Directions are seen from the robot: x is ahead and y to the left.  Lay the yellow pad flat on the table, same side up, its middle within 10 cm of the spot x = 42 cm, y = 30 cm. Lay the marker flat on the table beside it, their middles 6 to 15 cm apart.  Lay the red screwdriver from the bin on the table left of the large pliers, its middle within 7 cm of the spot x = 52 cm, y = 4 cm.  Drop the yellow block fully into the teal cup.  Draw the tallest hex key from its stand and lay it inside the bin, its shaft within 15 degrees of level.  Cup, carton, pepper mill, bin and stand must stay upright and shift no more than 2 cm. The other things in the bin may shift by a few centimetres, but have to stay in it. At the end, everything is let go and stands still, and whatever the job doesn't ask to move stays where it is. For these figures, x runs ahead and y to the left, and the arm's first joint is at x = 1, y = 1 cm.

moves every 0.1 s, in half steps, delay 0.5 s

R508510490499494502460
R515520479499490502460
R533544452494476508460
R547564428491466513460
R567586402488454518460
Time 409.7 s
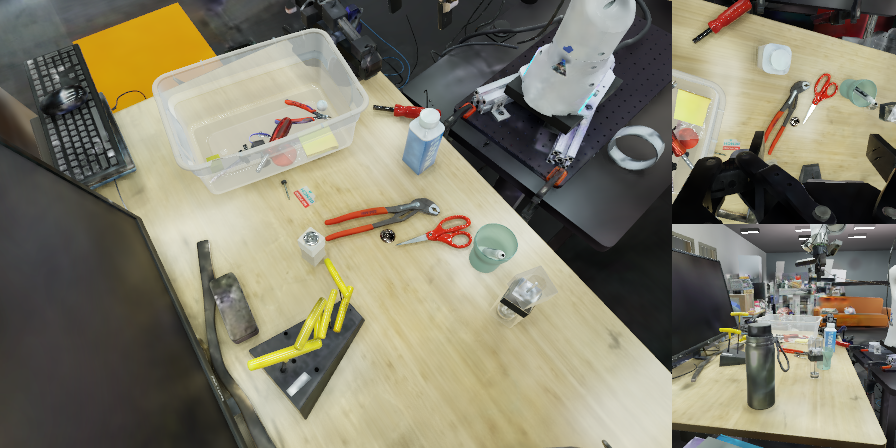C562 R532605387520597484567475430088e629519443

R584598387484446519470
R595604380483440521481
R599606379481438522491
R599606381481438522500
R595606382481438522500
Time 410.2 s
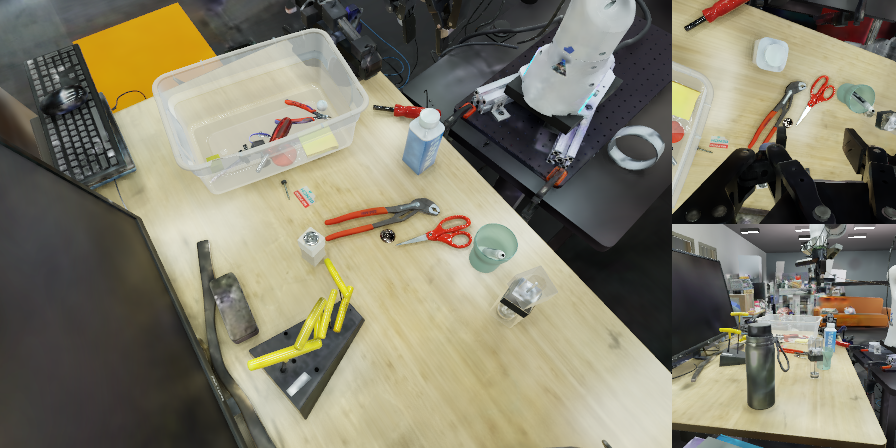C562 R535612381519597485575476438048e629519443

R592608383483440523500
R588610384484440525500
R578602395487444522500
R570594405491450521500
R547572428494462516500
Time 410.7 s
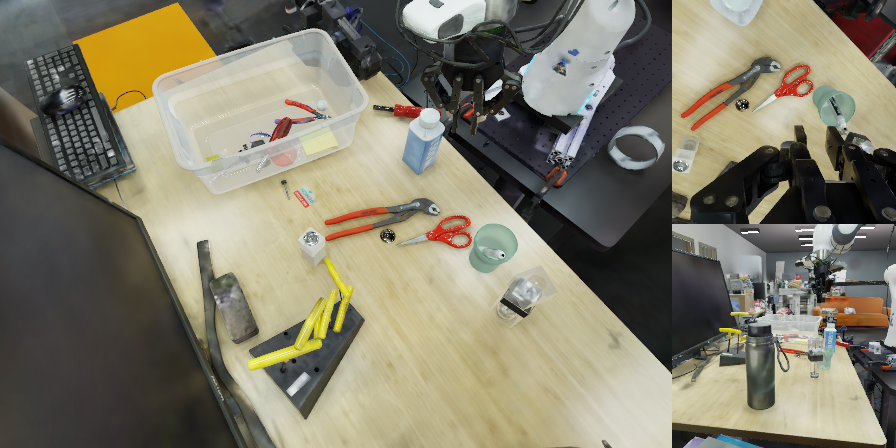C562 R552632358513598483594482471023e626519442

R531554442493470514500
R513532463496482509500
R500514477496488507500
R494500485497494503500
R493494487497496503500
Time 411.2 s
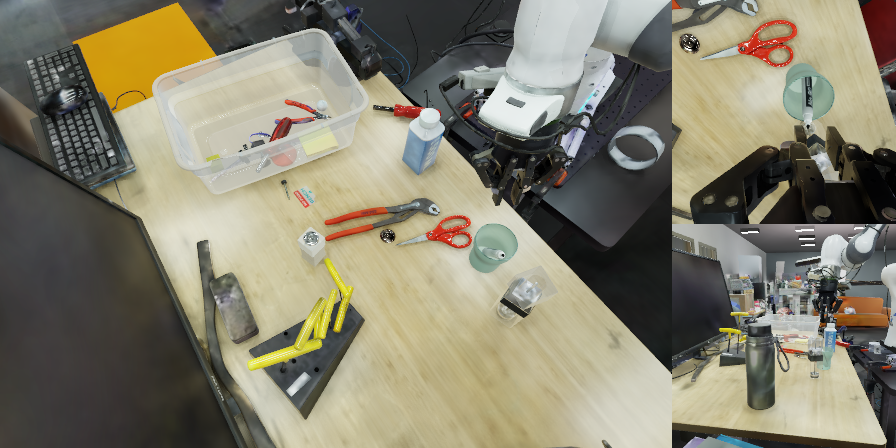C562 R570650338507597478600494506023e618517431

R493492487
R493494487
R493494489
R496498493
hold
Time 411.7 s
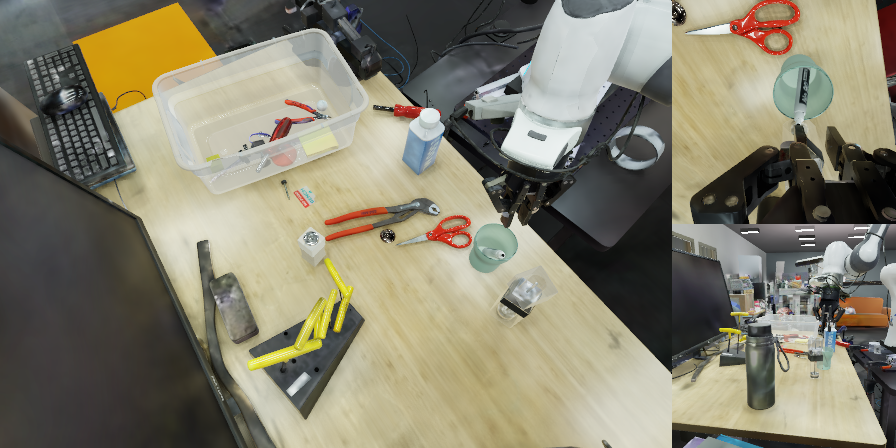C562 R573657334505597478599499516023e615518423

hold
hold
hold
hold
hold
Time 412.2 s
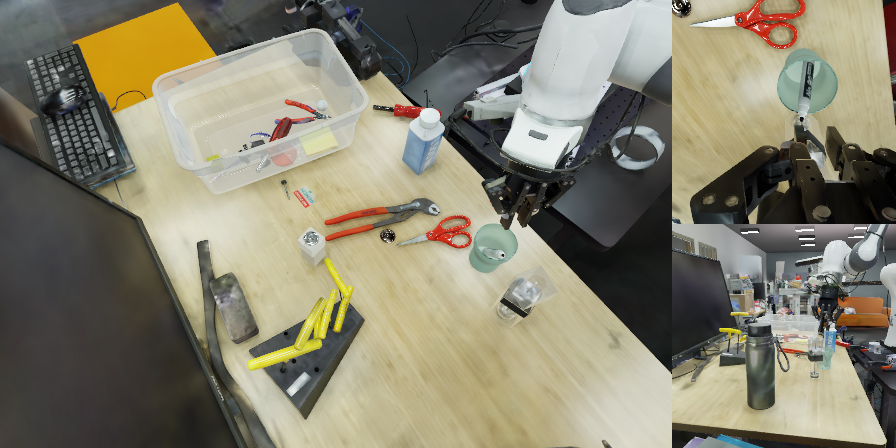C562 R573655332504597476599500517023e616518423

hold
hold
R499518498502504499500
R501536496502506501500
R501564498507508502500
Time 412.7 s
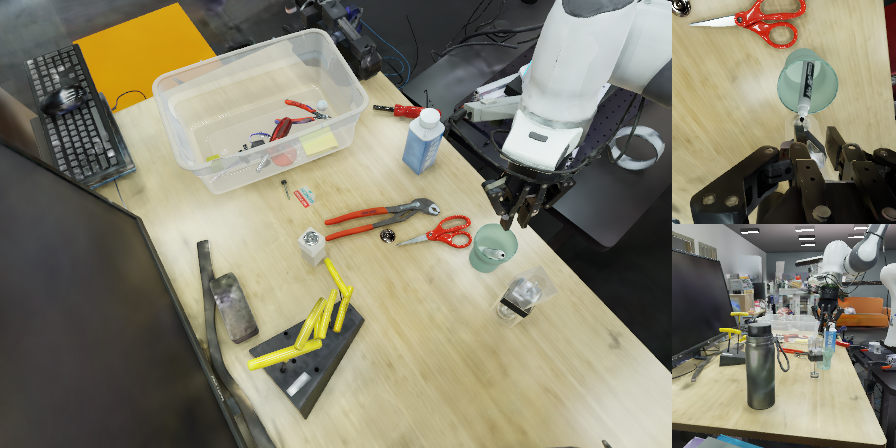C562 R573656332504597476599500517023e615518422

R504586499509506502500
R505592495509504502500
R503590489507502502500
R498578484
R494568483
R494554483
R494546485
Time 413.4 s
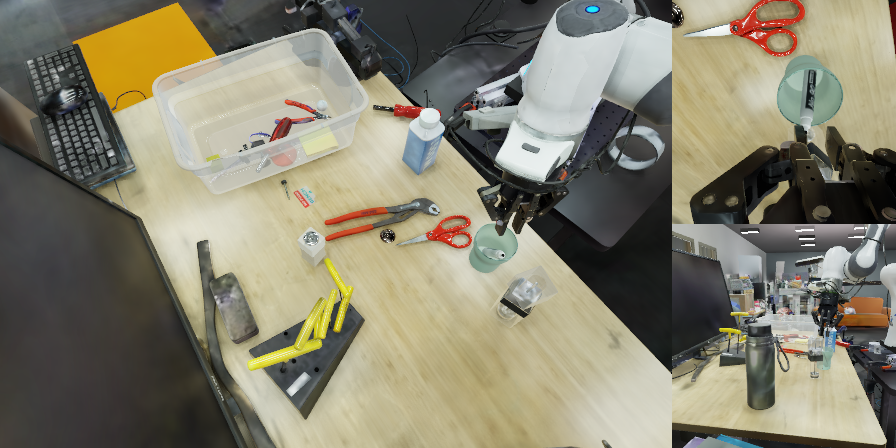C562 R573663333503598478599500513023e614519414

R497536490
R501528496502500499500
R499516498
R497506497
R497498497
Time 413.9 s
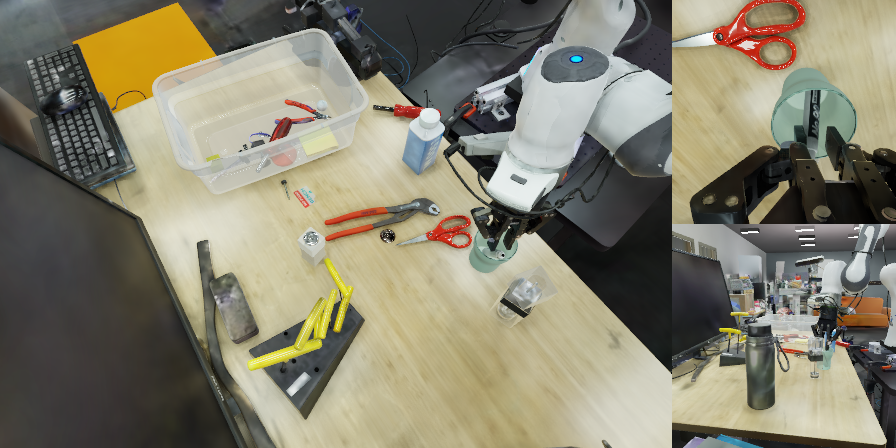C562 R573677332502598480599500512023e611523398

R497496497
R497494497
R497494497
R498496499
R498496499
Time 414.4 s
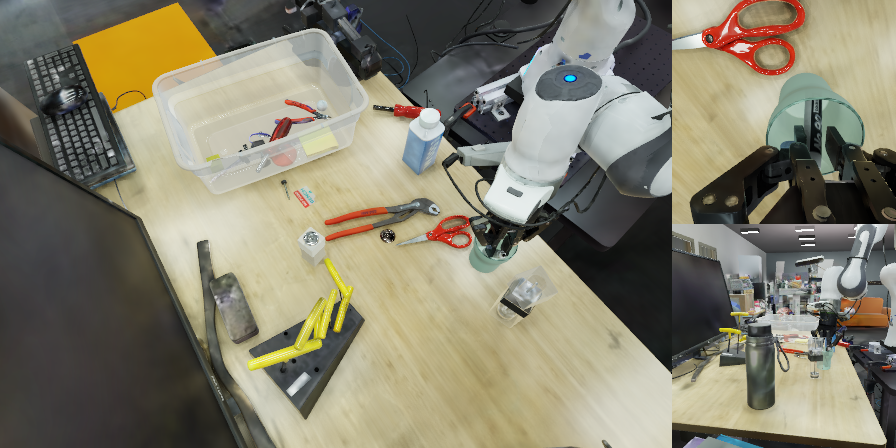C562 R574682331503598482599499512023e610526393

R500496500498500501477
R500496500498500501477
R500496500498500501481
R500498500500498500484
R502498499500498500484
R502498499500500500484
hold
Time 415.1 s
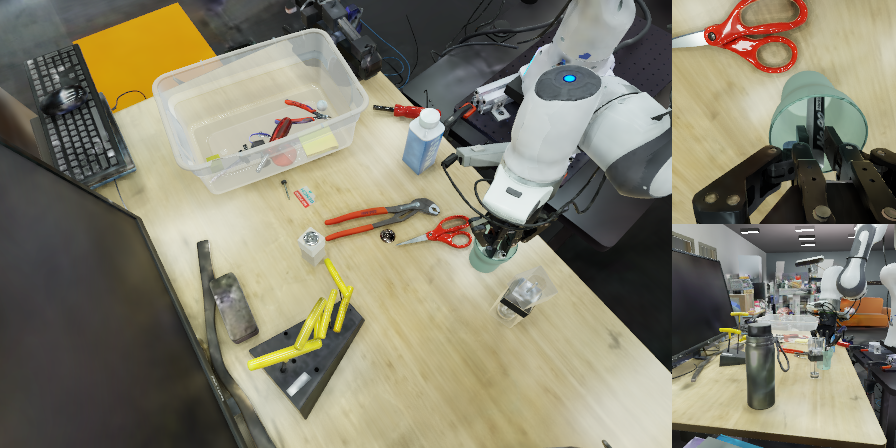C562 R573681331503598481599500512018e610526393

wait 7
R505482505
R509466510501500498490
R508440506
R510418506
R509398504499502496490
R509384502
R509376496507492502490
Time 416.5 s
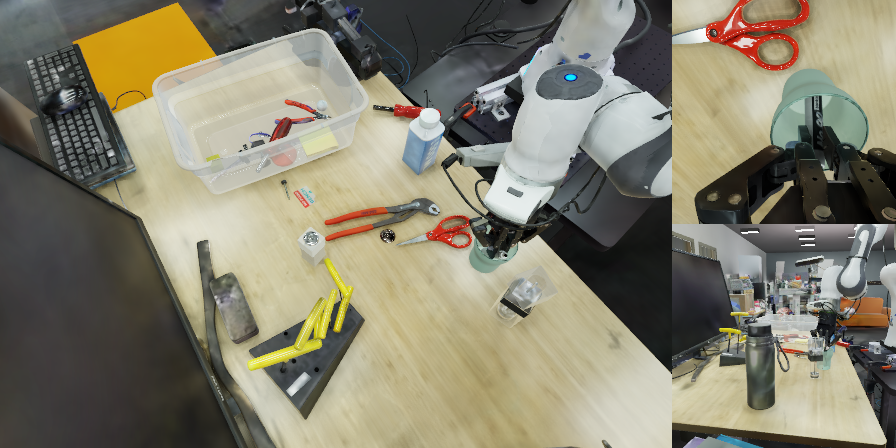C562 R573680330502598481599500513016e610525394

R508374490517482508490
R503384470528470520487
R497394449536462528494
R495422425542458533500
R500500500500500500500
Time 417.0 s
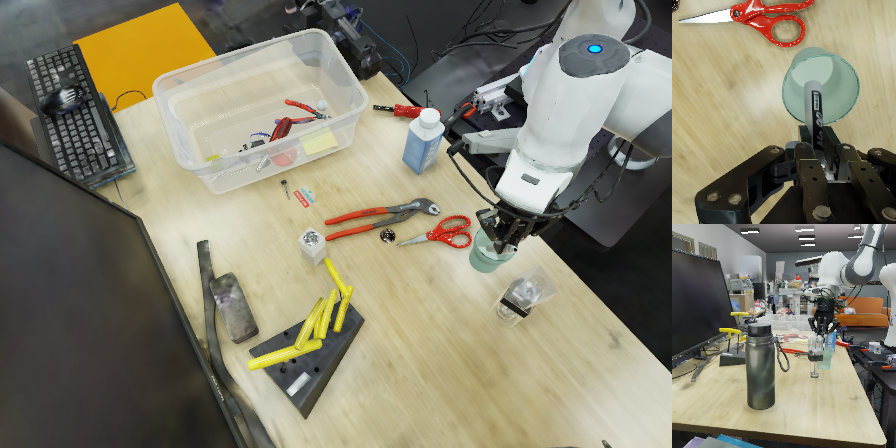C562 R572666327501598481599502515015e612521407

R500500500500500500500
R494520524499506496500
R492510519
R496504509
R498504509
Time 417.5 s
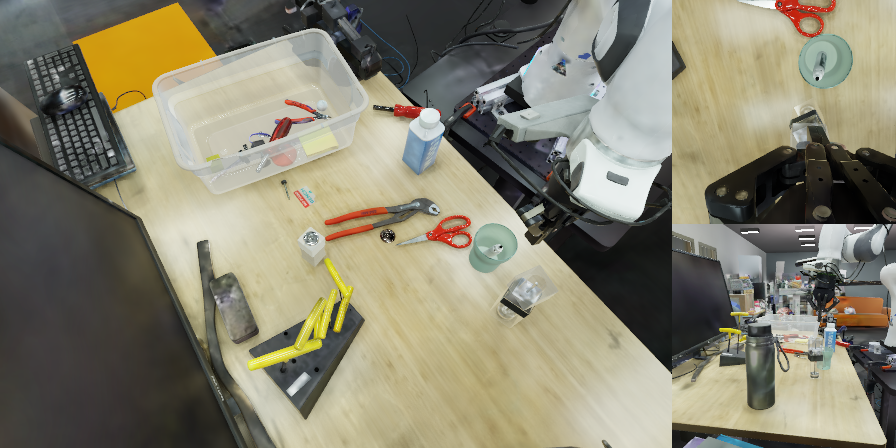C562 R574644319490599494592512538000e616518419

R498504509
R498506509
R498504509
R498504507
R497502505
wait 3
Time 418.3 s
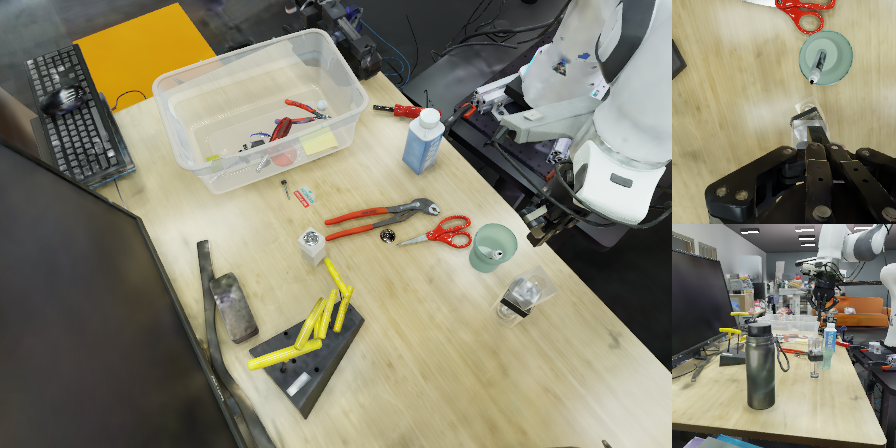C562 R574645320491599494593511536000e616518419

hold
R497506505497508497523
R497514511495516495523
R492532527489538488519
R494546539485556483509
